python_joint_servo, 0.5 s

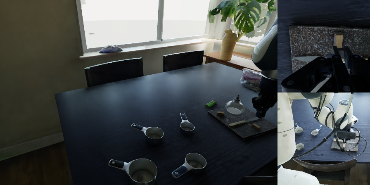R joints -7 31 -14 -131 19 160 -31, 472 -206 85, -1 0 -100, 11 99 0, 14. Camera 186 513 483, 79 -42 -45, -47 -88 0
arm.servo_j([-0.123, 0.538, -0.238, -2.290, 0.338, 2.794, -0.541])
arm.gripper.move(0.014)

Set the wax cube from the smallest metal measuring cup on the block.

arm.servo_j([-0.117, 0.520, -0.242, -2.317, 0.362, 2.809, -0.537])
arm.gripper.move(0.000)
